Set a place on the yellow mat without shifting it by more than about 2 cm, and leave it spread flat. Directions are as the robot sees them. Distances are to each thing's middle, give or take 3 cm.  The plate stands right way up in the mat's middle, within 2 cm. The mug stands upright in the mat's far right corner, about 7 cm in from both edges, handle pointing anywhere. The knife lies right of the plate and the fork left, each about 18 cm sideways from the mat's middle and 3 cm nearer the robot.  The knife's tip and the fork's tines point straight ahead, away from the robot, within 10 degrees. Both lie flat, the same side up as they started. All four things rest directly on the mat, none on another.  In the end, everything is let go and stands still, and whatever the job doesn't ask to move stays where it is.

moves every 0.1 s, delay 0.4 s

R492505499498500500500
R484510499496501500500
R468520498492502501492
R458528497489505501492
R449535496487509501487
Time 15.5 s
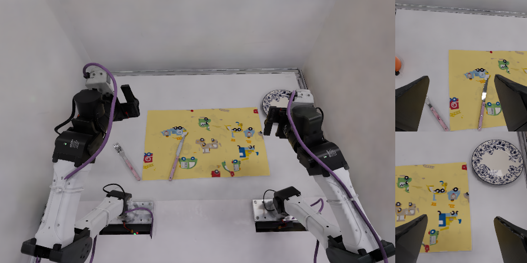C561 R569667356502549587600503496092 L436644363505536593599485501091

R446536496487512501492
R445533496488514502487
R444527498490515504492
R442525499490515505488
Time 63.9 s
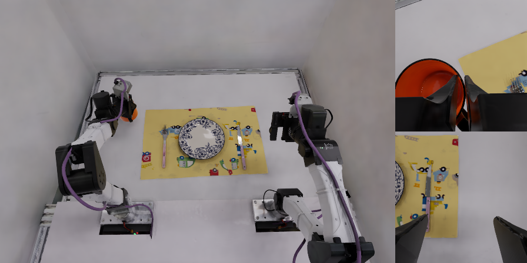C561 R577681357499563578600500502090 L430701400533543584593500463010

L573490506502507499491
L574488511503507499491
L575485513504507498491
L577483514505507498491
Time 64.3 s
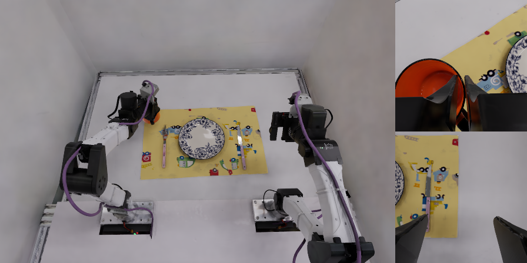C561 R577681357499563578600500502090 L456702397547545576586499448010

L578483513505507498491
L579484513505507498491
L580486512504508497491
L580488511503508497491
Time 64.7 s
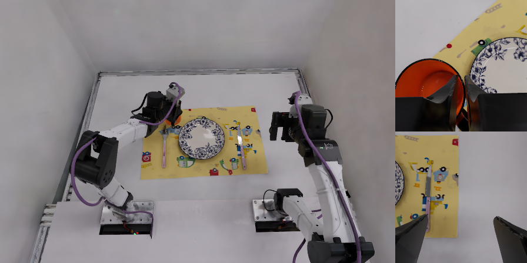C561 R577681357499563578600500502090 L481705395557548567577498436010

L580490509503508498491
L579491507502509499491
L580493504501509499491
L576493503500509499491
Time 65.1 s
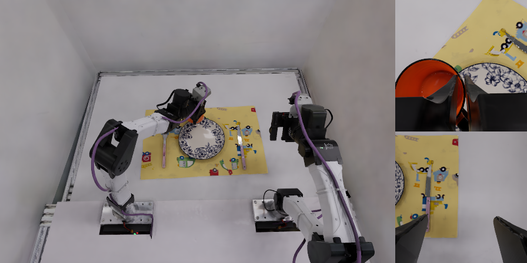C561 R577681357499563578600500502090 L508705396567546559566499425010

L573494502500509500491
L563498502499508500491
L555500502499507501491
L542508504499505501491
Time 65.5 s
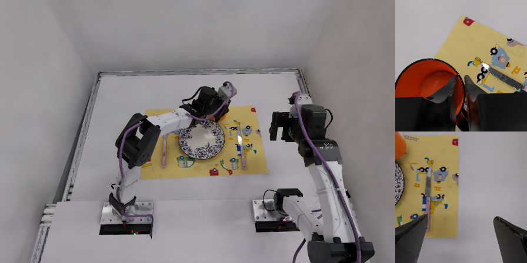C561 R577681357499563578600500502090 L534706398575544550555500417010

L533514507499503502491
L523515507
L516513507
L509506504
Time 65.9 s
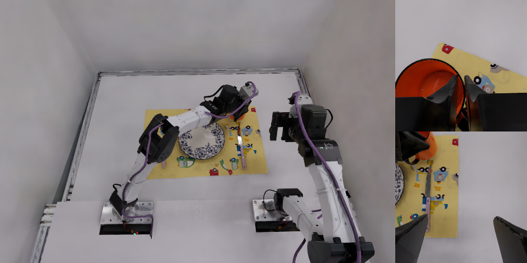C561 R577681357499563578600500502090 L555709399580543542547499412010

L506497503
L504494501
L504494501
L504494501
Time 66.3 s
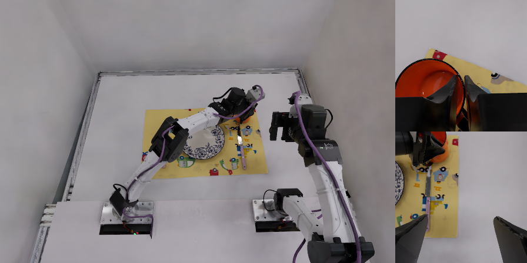C561 R577681357499563578600500502090 L562718401580545539545498411010

L504494501
L504493501
L504494501
L503494501
L502494501
L501495501
L500495502
L499495503
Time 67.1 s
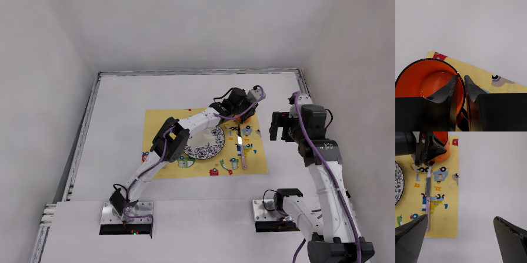C561 R577681357499563578600500502090 L563718401581545539544498410010

L498496503
L498497502
L499498501
L499498501
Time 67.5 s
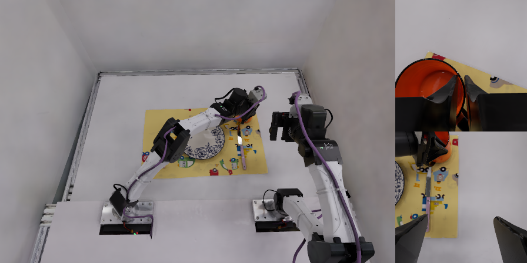C561 R577681357499563578600500502090 L564718401580545539544499410010

L499498501
L499498501
L499498501
L499498501
L499498501
L499498501
L500498500
L500498500
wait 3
L500498499500500499529
L500498499500500499529
L500499499500500499526
L498503497
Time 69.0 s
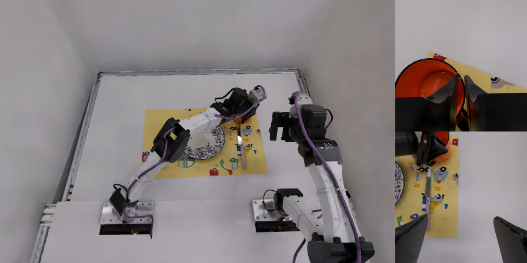C561 R577681356499563578600500502090 L564717401580545540545499411009

L496506496498500502500
L496507496498500503500
L496507496498500503500
L497498497498500502500
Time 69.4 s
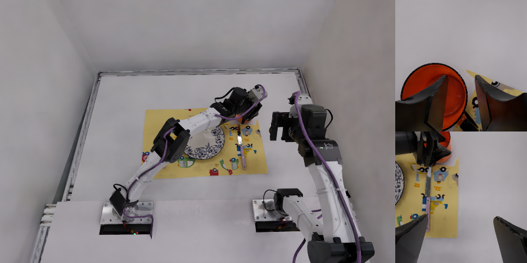C561 R577681356499563578600500502090 L565715402581541541545500411038

L496490497497500503500
L496472497498500503500
L498453498
L496435497
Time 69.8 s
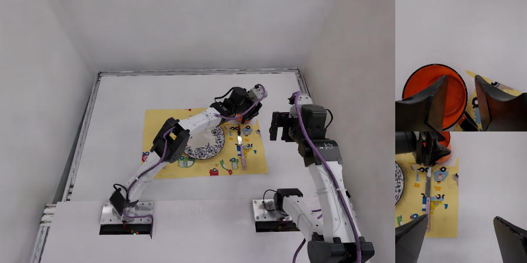C561 R577681356499563578600500502090 L565714402581541541545500411038

L491426494
L484431488
L481437485
L475454485498497502500
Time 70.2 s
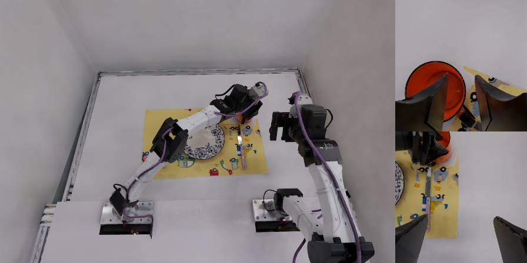C561 R577681356499563578600500502090 L564709401580545540545499411038

L469470485497495503500
L461489485496492504510
L457504486495489504510
L451511489496486503515
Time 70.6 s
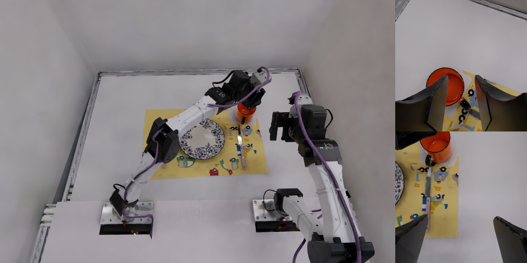C561 R577681356499563578600500502090 L561687399581542541545500411038

L448510494497484502508
L439505495498481501515
L433498495499479500510
L427497491499477500517
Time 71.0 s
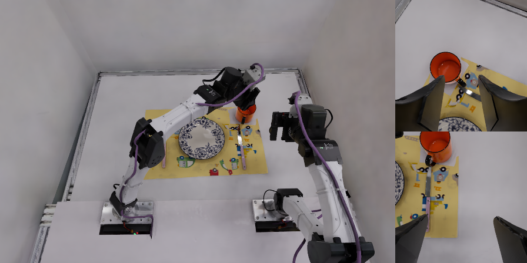C561 R577681356499563578600500502090 L549679391578545543549499413048

L425497490499476500510
L424500489498476500515
L423505489497475501508
L421510489496475502512
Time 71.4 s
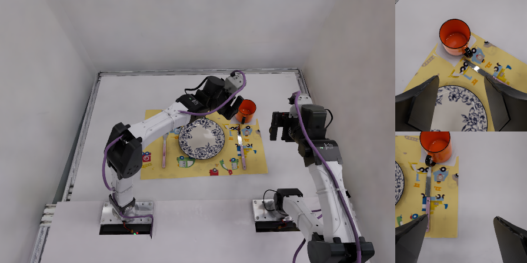C561 R577681356499563578600500502090 L529681384569550553561499421064

L420513487494475504506
L419516484492476505508
L418519482491476506500
L417522480490476506500
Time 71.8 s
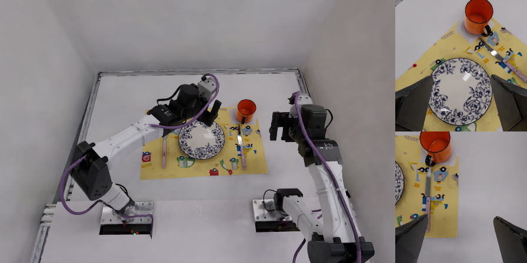C561 R577681356499563578600500502090 L505676377558549566576498435081

L416524478489476506500
L416524478488477506500
L417524477488477506500
L418524476487478506500
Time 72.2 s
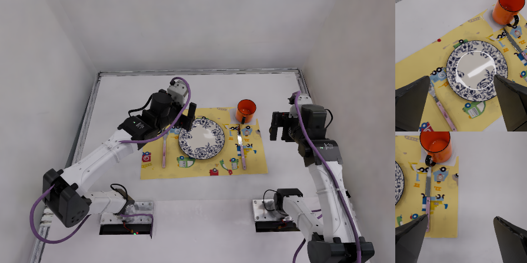C561 R577681356499563578600500502090 L481673371543548577588497453089

L420526474486479506500
L427526475485482505500
L436526476485485505500
L455526481485492504500
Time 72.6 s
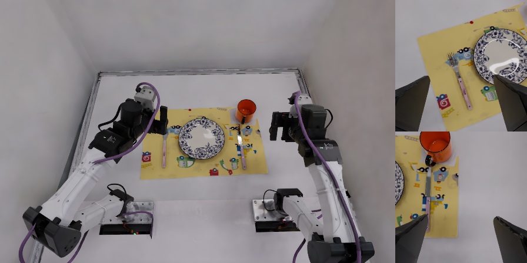C561 R577681356499563578600500502090 L455672365523550584597496475089

L470525485486496503500
L487523492487501502500
L497522497488503501500
L502519499490503501500
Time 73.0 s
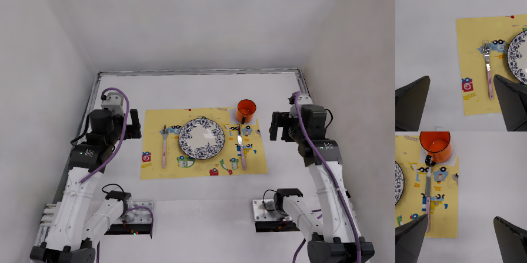C561 R577681356499563578600500502090 L430672357501552586600498500089

L502518501491502501500
L501517502492502501500
L500517502492501501500
L499516502492501500500
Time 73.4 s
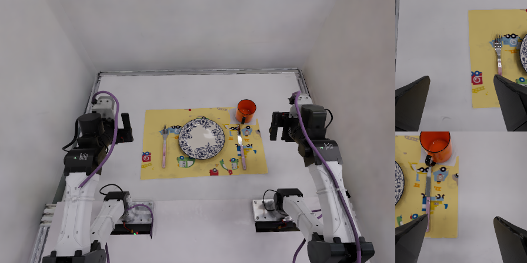C561 R577681356499563578600500502090 L425674354497555583600499504089

L501512501494501500500
L501506500497501500500
hold
hold
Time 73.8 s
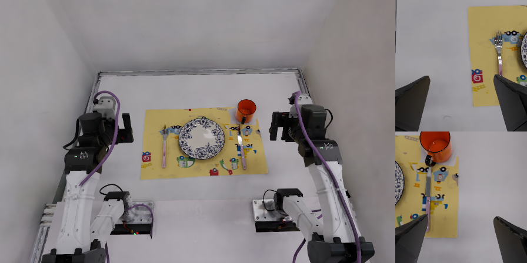C561 R577681356499563578600500502090 L425676354498558582600500503089

hold
hold
hold
hold
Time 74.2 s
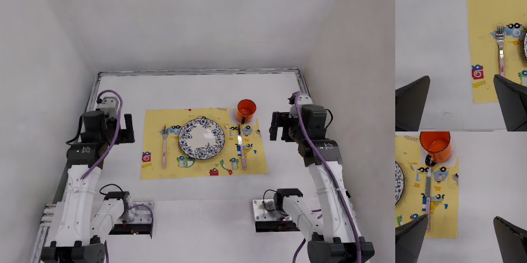C561 R577681356499563578600500502090 L425679355499562578600500502089

hold
hold
hold
hold
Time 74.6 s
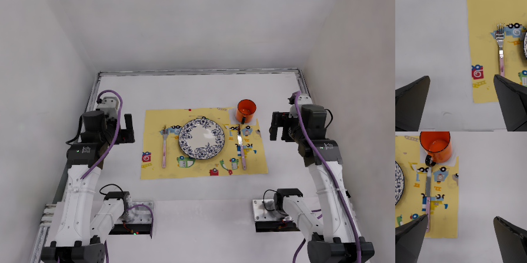C561 R577681356499563578600500502090 L425679355499562578600500502089

hold
hold
hold
hold
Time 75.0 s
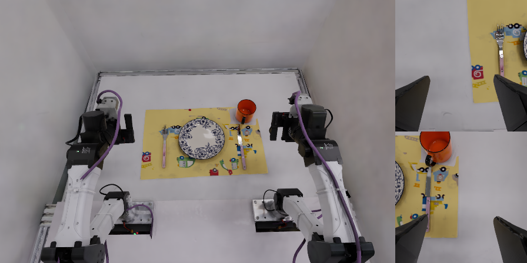C561 R577681356499563578600500502090 L425679355499562578600500502089

done
